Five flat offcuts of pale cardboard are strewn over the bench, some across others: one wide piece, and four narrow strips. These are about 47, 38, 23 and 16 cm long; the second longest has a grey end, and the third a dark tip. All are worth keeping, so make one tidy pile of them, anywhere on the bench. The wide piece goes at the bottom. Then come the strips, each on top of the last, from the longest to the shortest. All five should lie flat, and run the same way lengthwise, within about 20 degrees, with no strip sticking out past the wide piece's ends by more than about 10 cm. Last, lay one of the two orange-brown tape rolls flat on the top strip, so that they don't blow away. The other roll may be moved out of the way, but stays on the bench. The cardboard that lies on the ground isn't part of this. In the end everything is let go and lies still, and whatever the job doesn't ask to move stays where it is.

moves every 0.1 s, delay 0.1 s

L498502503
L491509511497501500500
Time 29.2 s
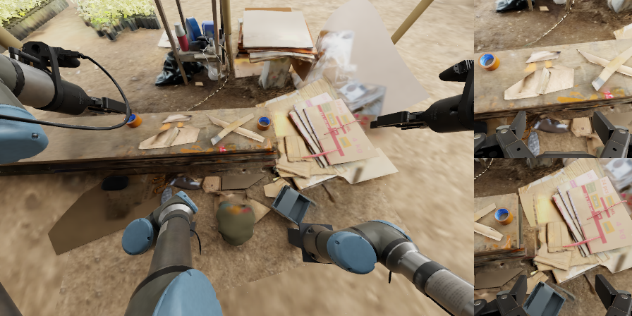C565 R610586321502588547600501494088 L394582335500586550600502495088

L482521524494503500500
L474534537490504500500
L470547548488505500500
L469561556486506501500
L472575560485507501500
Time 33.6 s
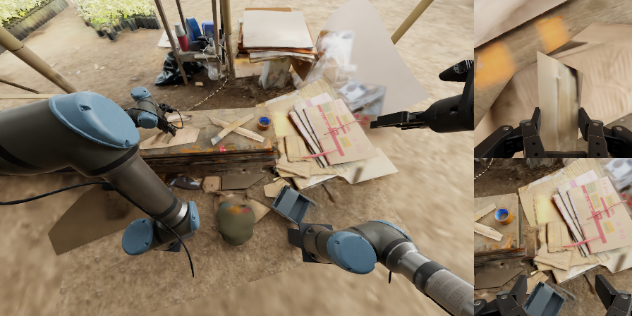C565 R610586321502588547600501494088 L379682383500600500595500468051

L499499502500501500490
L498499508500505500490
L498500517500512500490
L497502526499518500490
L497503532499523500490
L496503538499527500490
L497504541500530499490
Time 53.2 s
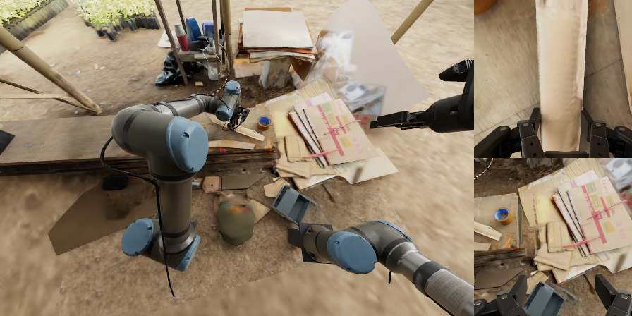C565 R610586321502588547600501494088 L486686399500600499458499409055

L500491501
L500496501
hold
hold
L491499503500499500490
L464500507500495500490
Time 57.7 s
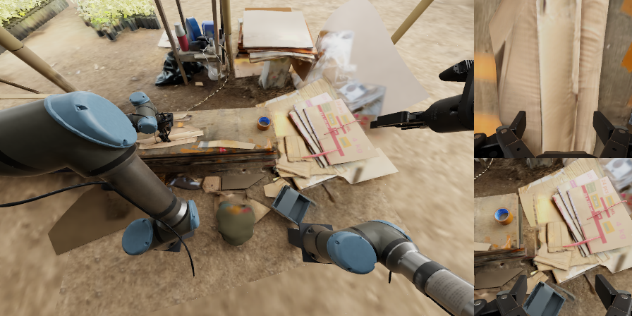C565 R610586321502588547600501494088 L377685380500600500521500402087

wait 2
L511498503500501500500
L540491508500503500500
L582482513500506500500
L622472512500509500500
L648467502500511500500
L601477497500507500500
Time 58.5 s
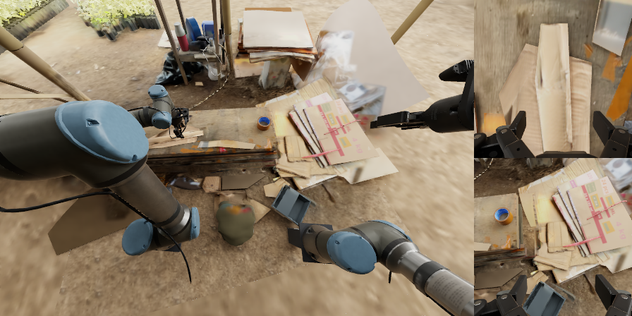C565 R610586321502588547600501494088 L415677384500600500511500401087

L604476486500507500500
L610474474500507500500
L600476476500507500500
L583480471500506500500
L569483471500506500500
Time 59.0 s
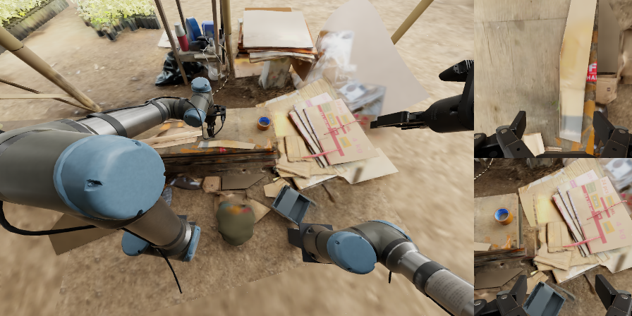C565 R610586321502588547600501494088 L457667376500600500502500400087

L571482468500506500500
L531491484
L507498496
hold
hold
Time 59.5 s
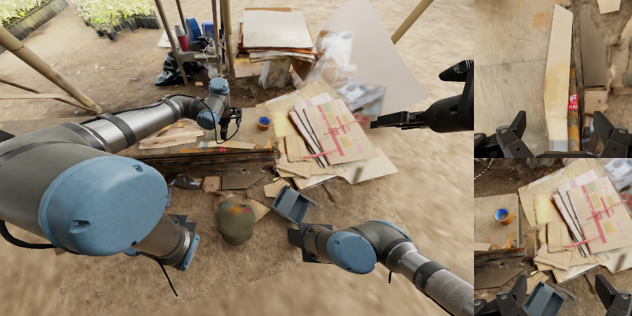C565 R610586321502588547600501494088 L475662368500600500496500400087

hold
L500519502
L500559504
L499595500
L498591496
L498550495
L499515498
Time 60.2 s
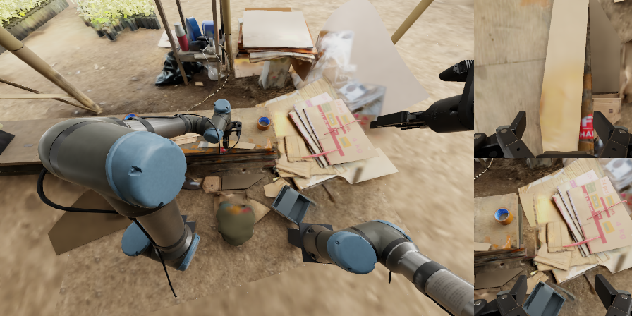C565 R610586321502588547600501494088 L475691369501600500496500400087

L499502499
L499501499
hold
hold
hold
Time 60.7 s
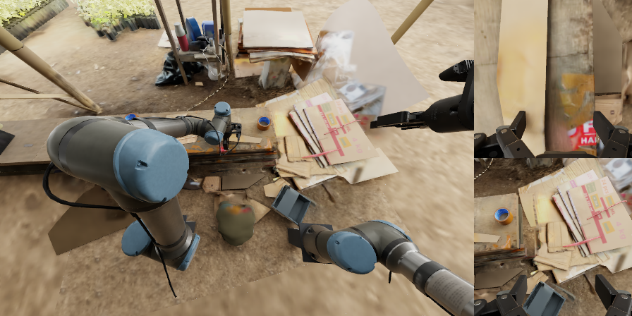C565 R610586321502588547600501494088 L475691368500600500496500400087

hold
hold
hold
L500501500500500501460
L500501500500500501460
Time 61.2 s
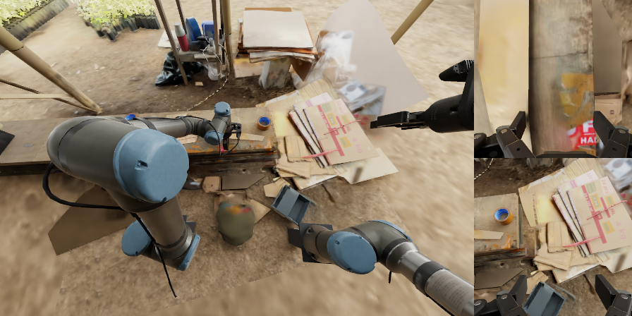C565 R610586321502588547600501494088 L474691368500600500496500400086

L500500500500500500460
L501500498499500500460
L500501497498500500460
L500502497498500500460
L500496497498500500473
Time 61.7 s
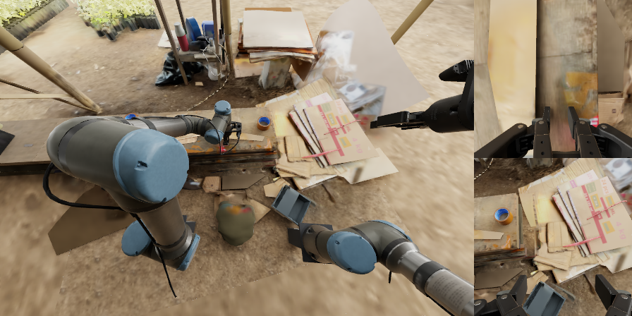C565 R610586321502588547600501494088 L474690369500600500497500400012

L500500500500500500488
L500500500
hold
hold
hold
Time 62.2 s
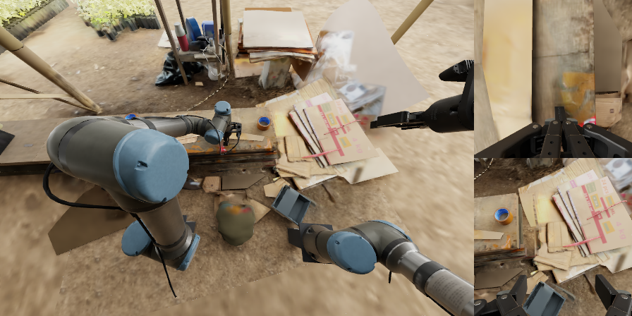C565 R610586321502588547600501494088 L474690369500600500497500400000

L500493500
L500487500
L500482500500500500540
L501481502500500500540
L501482502500500500540
L501482502501500500540
L500488501501500500540
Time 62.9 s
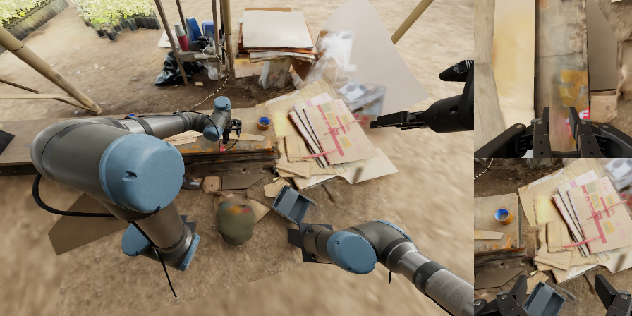C565 R610586321502588547600501494088 L474683369499600499497499400036

L500493501501500500540
L501498501500500500532
L501499501500500500518
L501499501500500500505
hold
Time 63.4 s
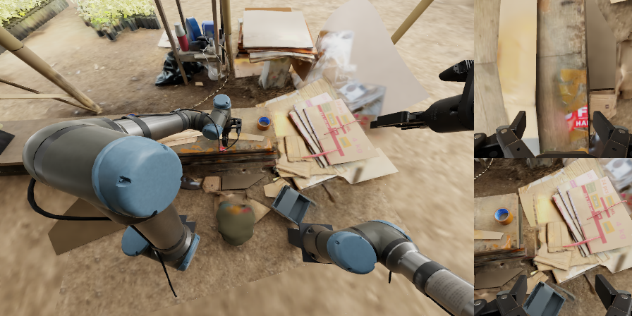C565 R610586321502588547600501494088 L474681369499600500497500400088

hold
L505498505
L518492517
L535486531
L546482537500501499500
L545483533
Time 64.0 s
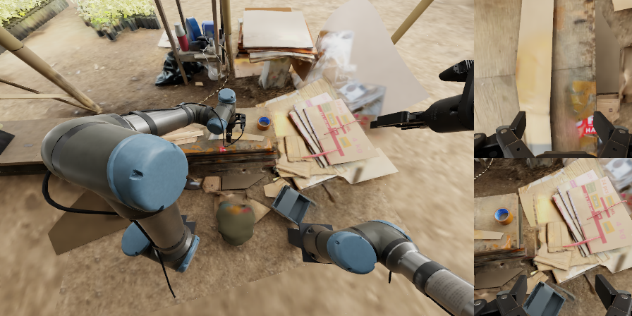C565 R610586321502588547600501494088 L484677378499600500496500400088

L533488522
L517495510
L505500502
hold
hold
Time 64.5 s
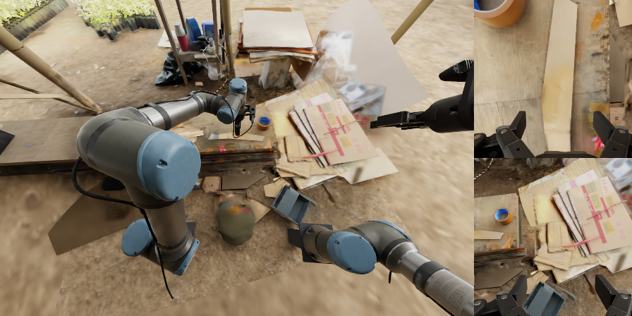C565 R610586321502588547600501494088 L493674383500600500496500400088

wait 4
L498519501
L495552502
L493567500
L494545499
L497514499
hold
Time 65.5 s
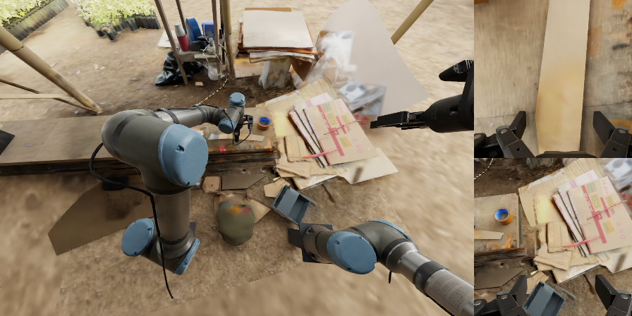C565 R610586321502588547600501494088 L491691384500600500496500400088

hold
hold
L500500500500499500460
L500500500500499500460
L500500500500499500460
L500500500500500500460
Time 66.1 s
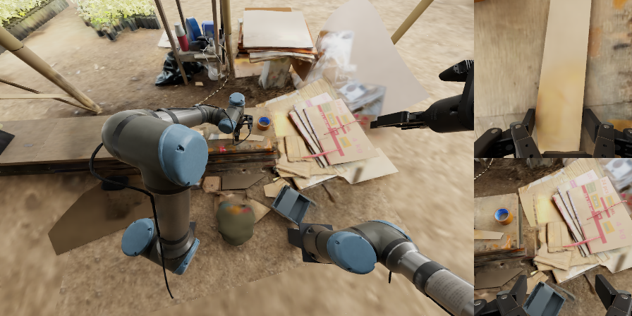C565 R610586321502588547600501494088 L491691384500600500497500400062

L500500500500500500460
L500500500500500500460
L500494500500500500460
L500488500
L500485501
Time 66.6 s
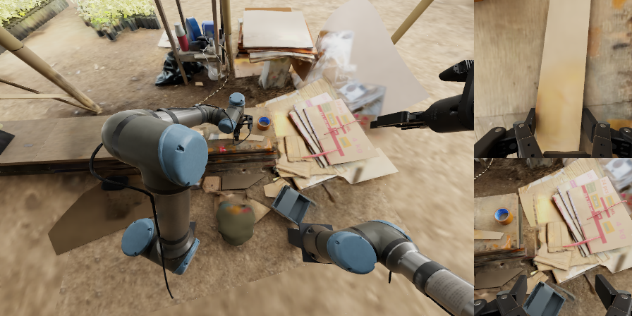C565 R610586321502588547600501494088 L491690383500600499496499400062

L500483502
L500483501
L500484501
L501490501
L501496501
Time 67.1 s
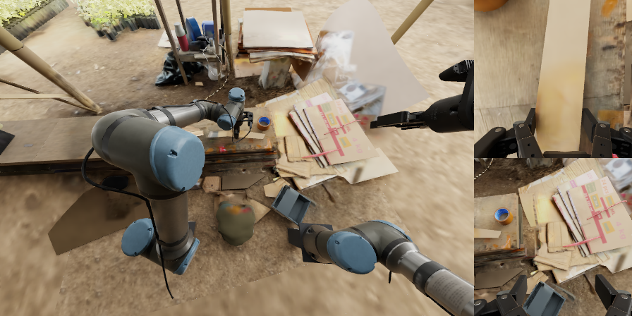C565 R610586321502588547600501494088 L491684383500600499496499400062

L501498501
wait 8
L490500504
L464500513500498500490
L425501523500496500490
L387503528500493500490
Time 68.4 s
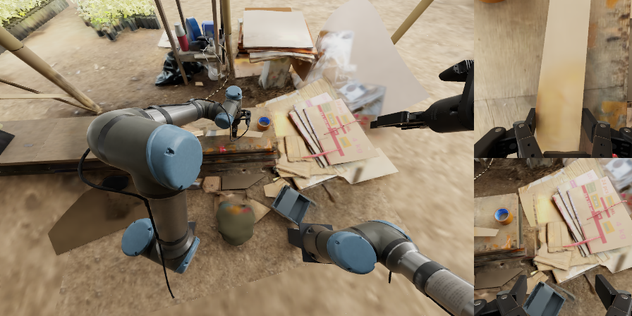C565 R610586321502588547600501494088 L480683388500600500498500400062

L360503524500492500490
L343504514499491500490
L395502504499494500490
L394503494500494500490
L389503484500493500490
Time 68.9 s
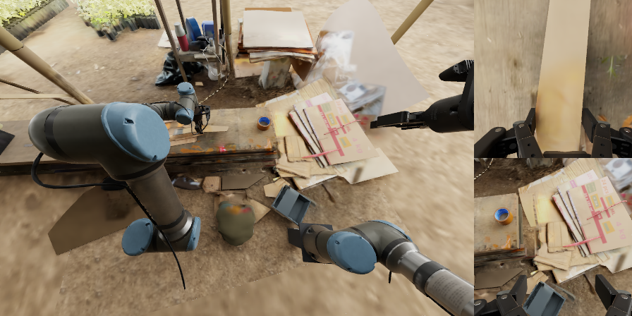C565 R610586321502588547600501494088 L427684393500600500509500400062

L399503484500494500490
L414503479500494500490
L422503474500495500490
L407504467500494500490
L443502476499496500490
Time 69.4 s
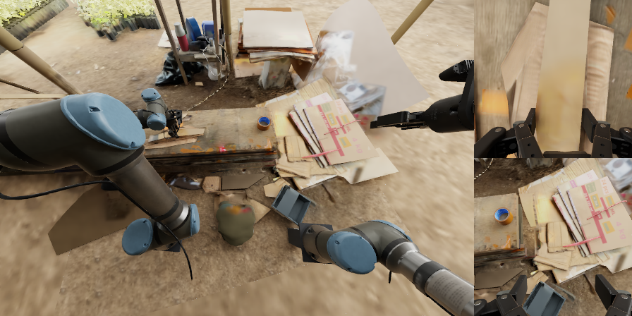C565 R610586321502588547600501494088 L381685383500600500519500402062

L475502488
L494501496
L499501498
hold
hold
hold
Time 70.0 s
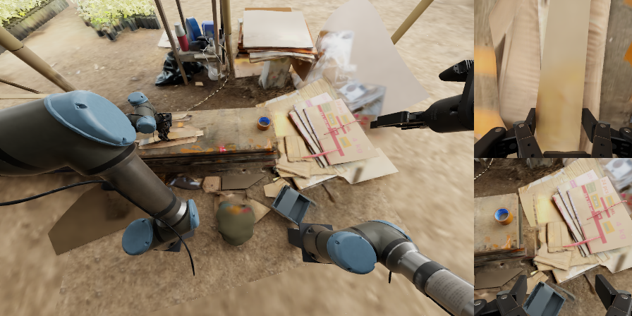C565 R610586321502588547600501494088 L375686380500600500521500402062

hold
L500503500
L500505500
L500505500
L501506499
L501506500
L500505500
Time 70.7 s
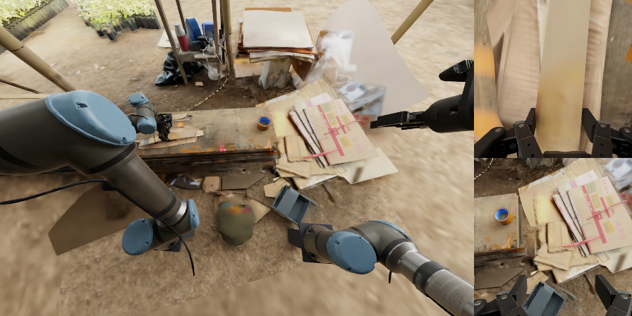C565 R610586321502588547600501494088 L375687380500600500521500402062

L500503500
L500502500500500500525
L500502500500500500525
L500502500500500500525
L501501500500500500517
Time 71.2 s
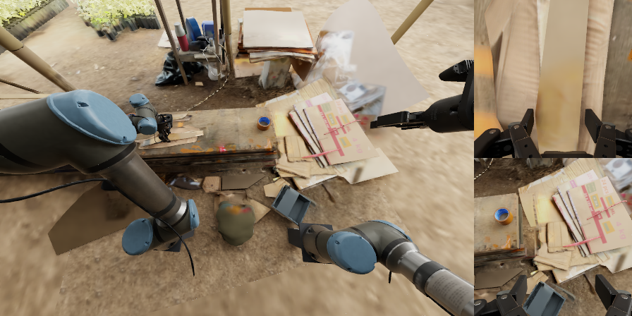C565 R610586321502588547600501494088 L375688380500600500521500402084

L500497500
L500492500
L500489500
L500486501
L500490501
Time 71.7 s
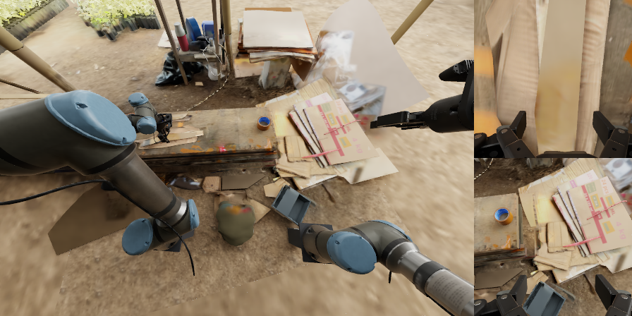C565 R610586321502588547600501494088 L375686379500600499521499402087

L499494502
L499498502
L499498502
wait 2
L499497506
L498491522500502500500
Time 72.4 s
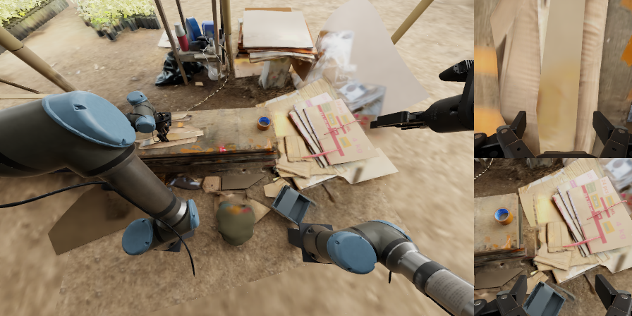C565 R610586321502588547600501494088 L375684380500600500521500402087

L496484543
L497478562500504500500
L499473571500504500500
L503470574500505500500
L506470571500504500500
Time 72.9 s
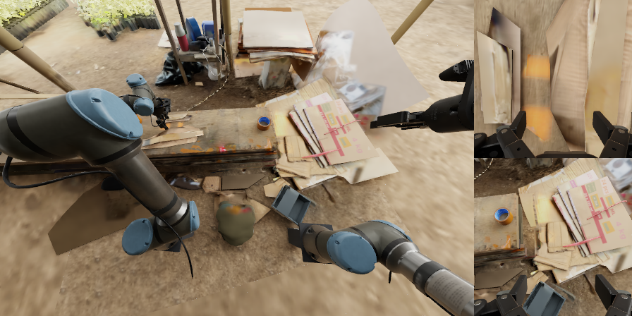C565 R610586321502588547600501494088 L374674406500600500516500401087

L508473561500504500500
L509479547500503500500
L507487529
L504495513
L501500503
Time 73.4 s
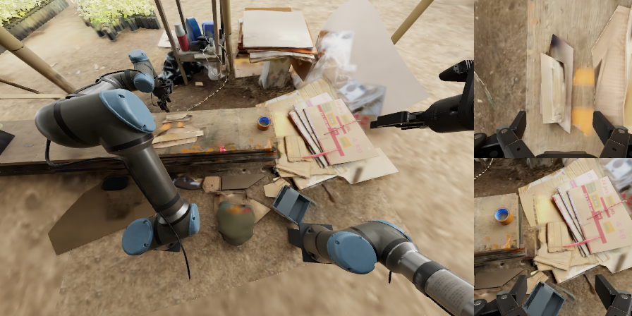C565 R610586321502588547600501494088 L376664425500600500512500401087

hold
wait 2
L500518501
L500555502
L501588501
L502583498
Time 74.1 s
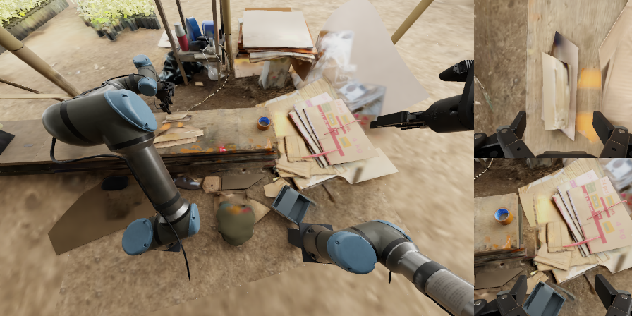C565 R610586321502588547600501494088 L376680426500600500512500401087

L502545497
L502513498
hold
hold
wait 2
L500501500500500500460
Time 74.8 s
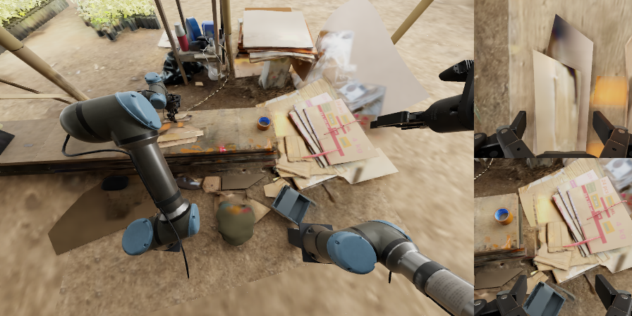C565 R610586321502588547600501494088 L377691425500600500512500401087

L500501500500500500460
L500500500500500500460
L500500500500500500460
L500500500500500500460
L500500500500500500460
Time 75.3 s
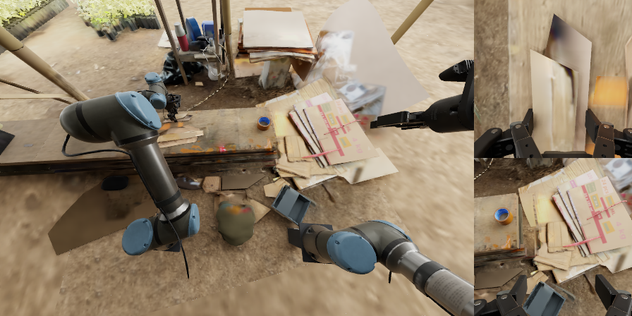C565 R610586321502588547600501494088 L377691425500600500512500401068

L500494500
L500488500
L500486500
L499482502
L499482502
L499482502
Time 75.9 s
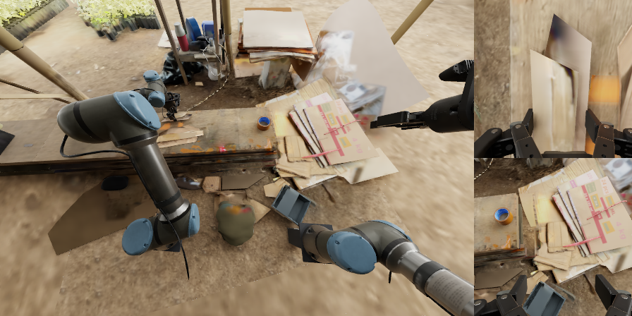C565 R610586321502588547600501494088 L377687425500600499512499401068

L499488502
L499493501
L499496501
L499496501
L500497501
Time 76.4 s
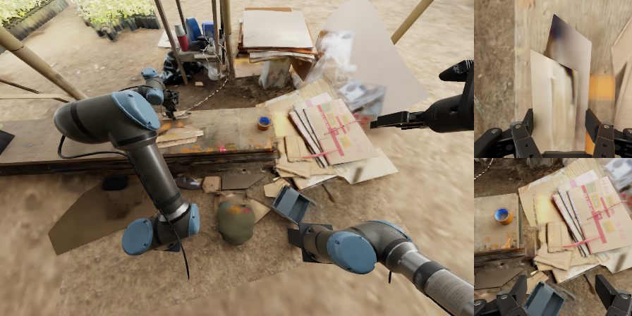C565 R610586321502588547600501494088 L377685425500600500512500401068

L500497501
L500497501
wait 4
L498500496
L495500483
L490500464500498500490
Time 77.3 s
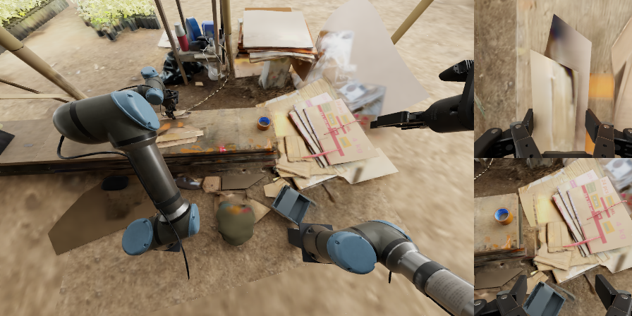C565 R610586321502588547600501494088 L376684424500600500512500401068

L487500446499497500490
L487500434500495500490
L490501426500496500490
L494503424500495500490
L497504430500496499490
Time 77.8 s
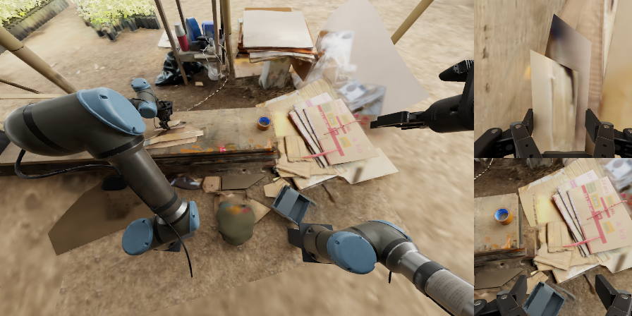C565 R610586321502588547600501494088 L372684395500600500518500402068

L500504443500497500490
L501503462
L501502482
L500501495
hold
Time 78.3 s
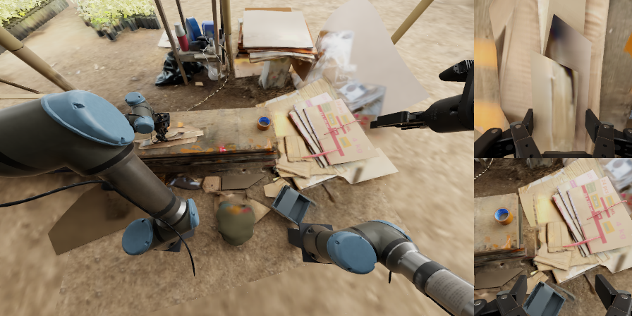C565 R610586321502588547600501494088 L372685379500600500520500402068

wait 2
L500504499
L500506499
L500506499
L500506499
L500506499
L500506499
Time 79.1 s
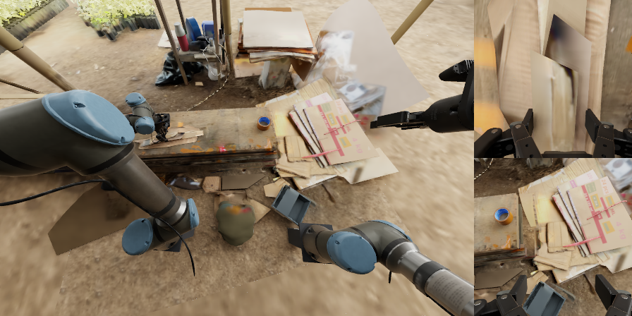C565 R610586321502588547600501494088 L372686379500600500520500402068

L500504499
L500503499499499499520
L500503499499499499520
L500503500500499499520
L500502500500500500512
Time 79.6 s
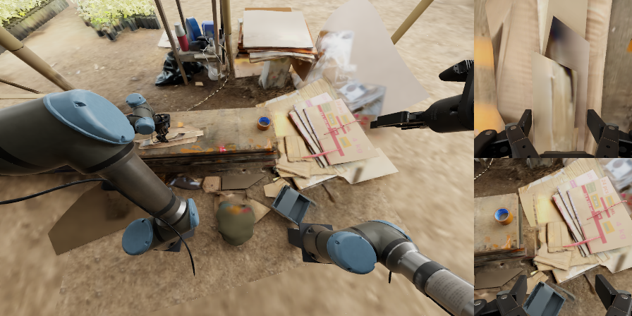C565 R610586321502588547600501494088 L372687379500600500521500402088

L500498500
L500493499
L500489500
L500486501
L500491501
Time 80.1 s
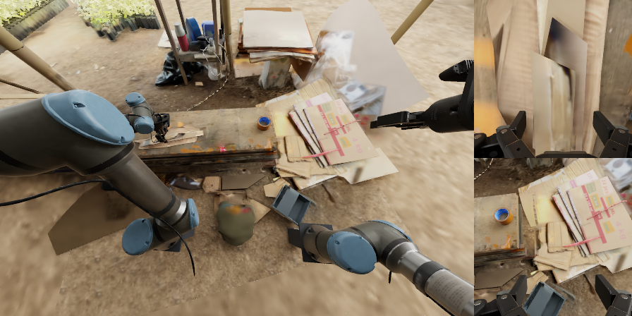C565 R610586321502588547600501494088 L372685379500600499521499402087

L500495501
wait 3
L496498504
L483496514500498500500
L465493527500496500500
L446493538500494500500
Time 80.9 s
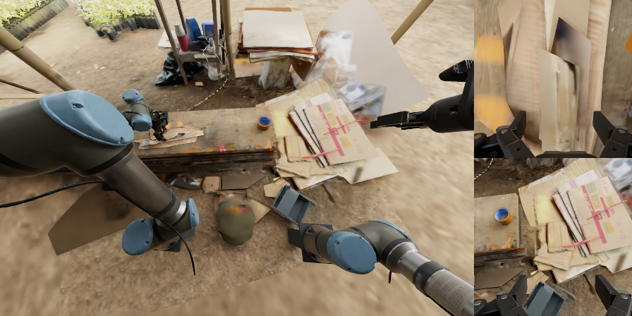C565 R610586321502588547600501494088 L369682382500600500522500402087

L431491543500493500500
L419491545500491500500
L412490542500490500500
L410492537500490500500
L412493530499491500500
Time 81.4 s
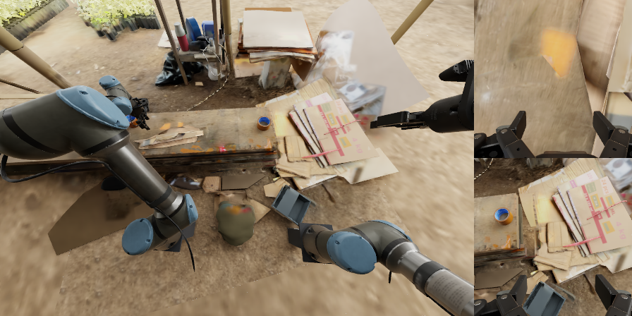C565 R610586321502588547600501494088 L332677402500600500535501406087

L418495522499492499500
L429496515499493499500
L445498508500494499500
L466500504500496500500
L485502501
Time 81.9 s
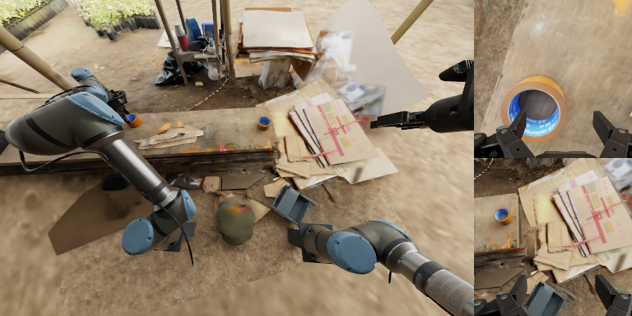C565 R610586321502588547600501494088 L302674409500600500545500411087

L496503500
L499502500
L499502500
hold
hold
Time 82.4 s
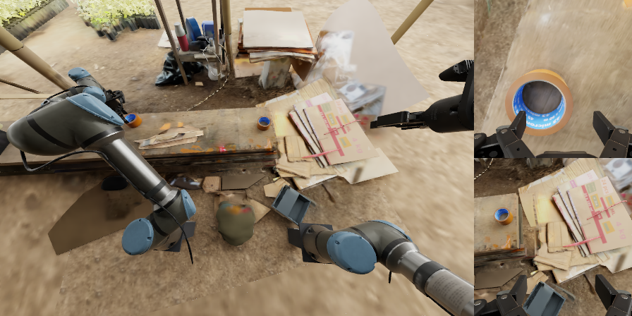C565 R610586321502588547600501494088 L302675409500600500545500411087

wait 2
L502506498
L503511497
L503511497
L503510498
L504513498
L504512498
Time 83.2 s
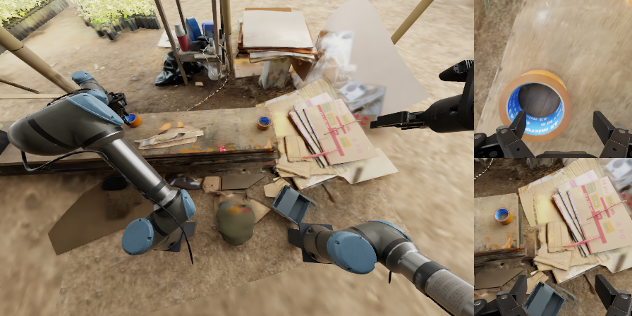C565 R610586321502588547600501494088 L302679408500600500545500411087

L504511498
L504511498
L504510498
L503508499
L503507499
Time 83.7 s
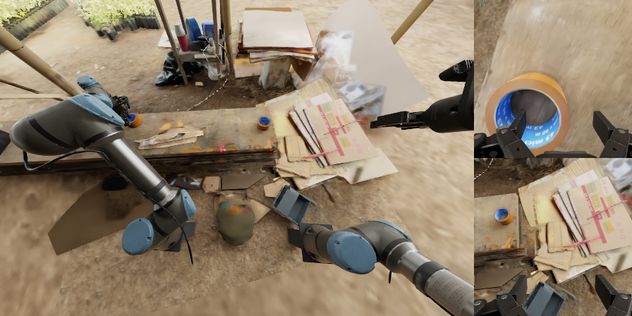C565 R610586321502588547600501494088 L303683407500600500545500411087

L503506499500500500460
L502504499500500500460
L501501500500500500460
L501500500500500500460
L501500500500500500460
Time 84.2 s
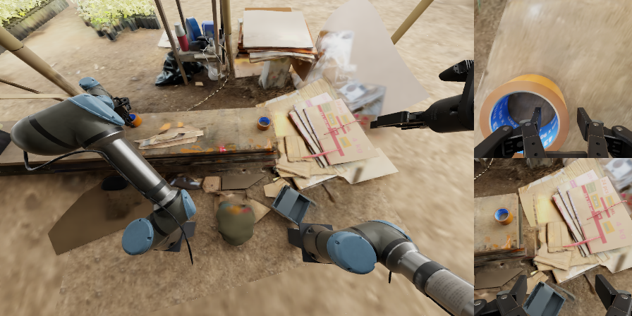C565 R610586321502588547600501494088 L304685407500600500546500411047

L501500500500500500460
L501500500500501500473
L501500500500501500485
L501500500500500500485
L501500500500500500485
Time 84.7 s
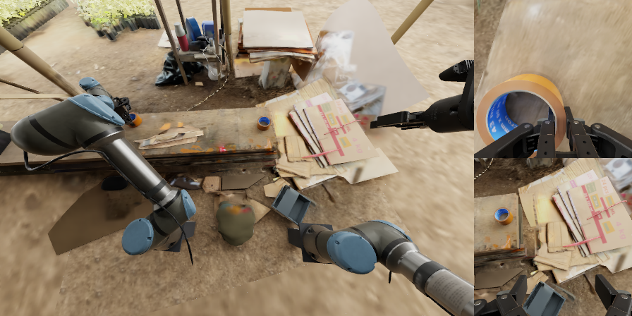C565 R610586321502588547600501494088 L304685407500600500545500411015

L501494500
L501488500
L500483500
L498480502
L499480502
